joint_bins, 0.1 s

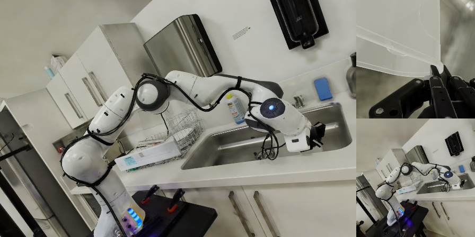R joints -34 63 -17 -76 84 144 23, 596 -547 90, 65 -3 -76, 55 -67 49, 9. Camera -199 -807 555, 63 75 -17, 63 -63 -46

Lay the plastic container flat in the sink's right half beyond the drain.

127 130 128 131 127 127 129 0
